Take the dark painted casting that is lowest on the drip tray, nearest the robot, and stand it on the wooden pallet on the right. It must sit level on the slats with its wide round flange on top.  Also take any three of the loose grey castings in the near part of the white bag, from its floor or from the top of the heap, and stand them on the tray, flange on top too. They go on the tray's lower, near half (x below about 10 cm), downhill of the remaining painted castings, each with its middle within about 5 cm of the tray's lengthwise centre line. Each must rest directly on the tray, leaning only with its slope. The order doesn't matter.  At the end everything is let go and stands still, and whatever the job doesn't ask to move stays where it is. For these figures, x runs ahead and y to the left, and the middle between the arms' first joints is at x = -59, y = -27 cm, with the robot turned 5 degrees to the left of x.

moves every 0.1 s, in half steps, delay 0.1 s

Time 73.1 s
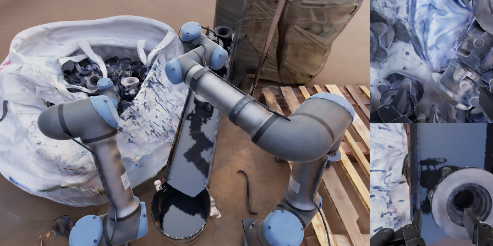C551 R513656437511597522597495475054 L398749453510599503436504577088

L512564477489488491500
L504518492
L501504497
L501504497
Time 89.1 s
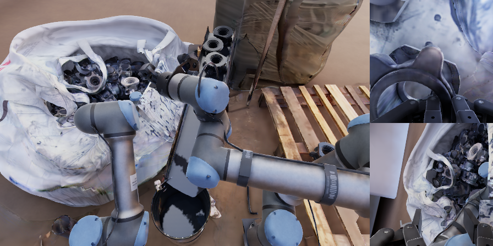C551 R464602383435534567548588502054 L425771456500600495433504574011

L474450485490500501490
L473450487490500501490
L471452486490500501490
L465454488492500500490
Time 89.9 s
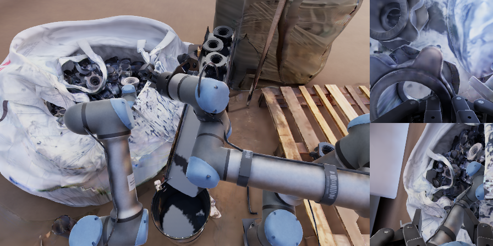C551 R464602383435534567548588502054 L415760451499599485433511573011

L478482496
L478484496
L475482495
L469480493501500502490
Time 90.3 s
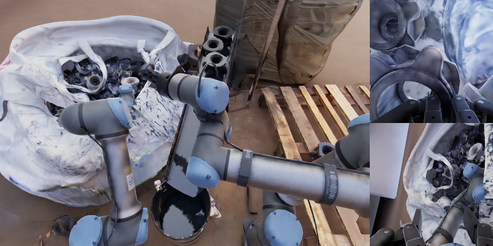C551 R464602383435534567548588502054 L411757449499599485433511573011

L467478496
L476484497
L476482497
L475482495501500502490
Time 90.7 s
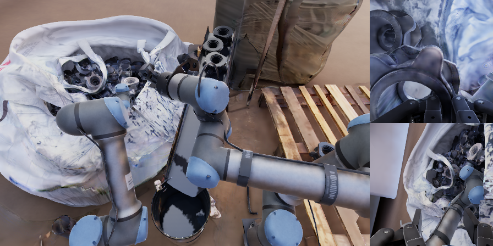C551 R464602383435534567548588502054 L406755448498599485433510574011

L467480494
L467480494
L475484495
L478482496501500502490
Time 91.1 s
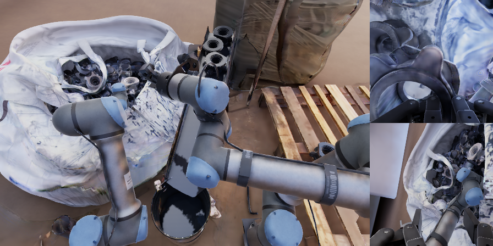C551 R464602383435534567548588502054 L402753447497599485433510574011

L475480495
L469476493
L469478493503500501490
L476482497
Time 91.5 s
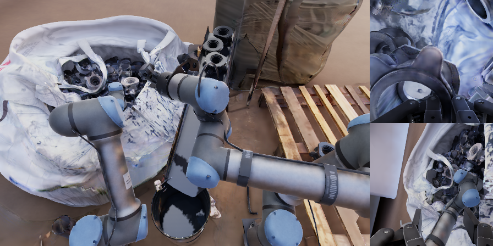C551 R464602383435534567548588502054 L397750445497599485433509574011

L474464491496502501490
L471442488491504497490
L476414484486506494490
L487404485482508491490
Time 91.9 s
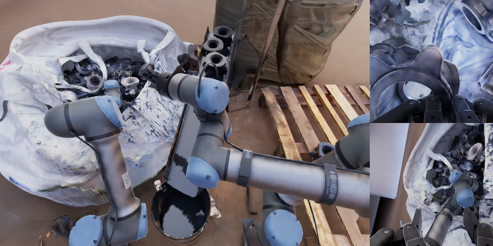C551 R464602383435534567548588502054 L393745443497598480434513574011

L499400484480510489490
L497400482478510490490
L498400482480510489490
L497400482480510489490
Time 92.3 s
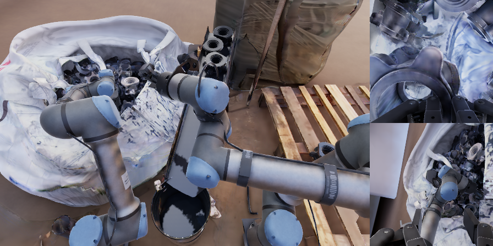C551 R464602383435534567548588502054 L393726439503594466441529575011

L498402480480510489490
L500402481478508490490
L503408476477508488490
L503408476477506486490
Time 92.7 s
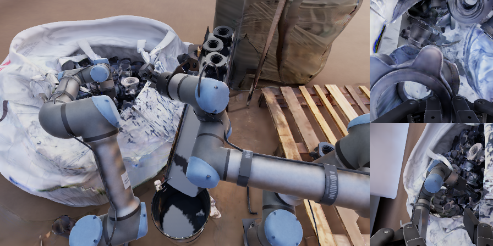C551 R464602383435534567548588502054 L394708436507588453448543574011

L506404471481498481490
L509400470484488476490
L512398465485482471490
L514394464485482471490
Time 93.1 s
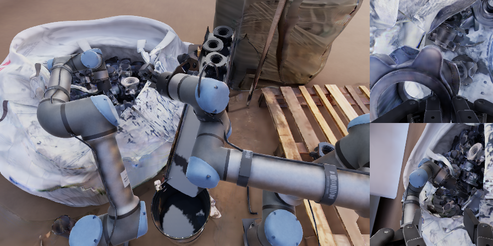C551 R464602383435534567548588502054 L395691430521581445452558566011

L516398464483484472490
L518398463483484472490
L517408466485484473490
L515416466487486477490
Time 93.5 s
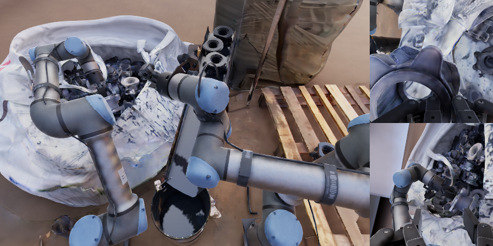C551 R464602383435534567548588502054 L398675425538571440457571556011

L509440476491490484490
L507454483492492488490
L502478493496496493490
L503488495
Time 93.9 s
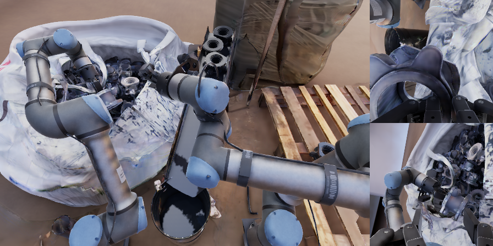C551 R464602383435534567548588502054 L400664421549563439461578549011

hold
L501498496
L501496497
L501496497
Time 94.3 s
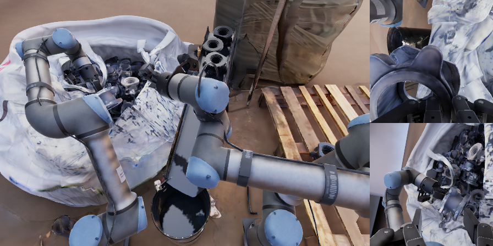C551 R464602383435534567548588502054 L400664421549562439461578549011

L501496497
hold
hold
L510496493499500496490
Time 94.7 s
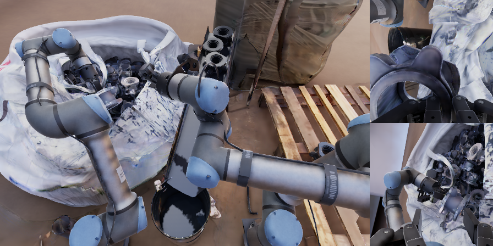C551 R464602383435534567548588502054 L400664420549562439461578549011

L540488475491504486490
L583476451480508471490
L621458431468512458490
L643440420461510447490
